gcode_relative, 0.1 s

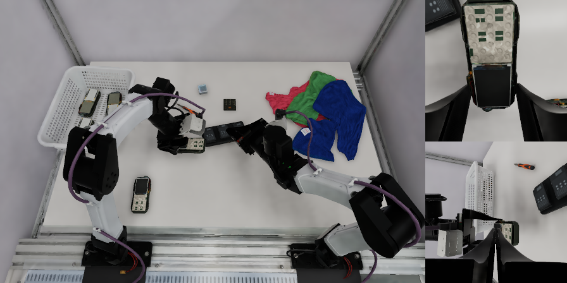R 333 -31 171, 83 50 -26, -4 -41 -91, 0. L 331 145 90, -6 -46 -88, -100 8 3, 55. Camera -171 11 964, 50 2 -86, 1 -100 -1

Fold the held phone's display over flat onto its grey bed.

T1 G91 G1 X0.0 Y0.9 Z-0.1
T2 G91 G1 X-5.7 Y3.1 Z-12.5 A0.8 B0.6 C0.0 S39.8
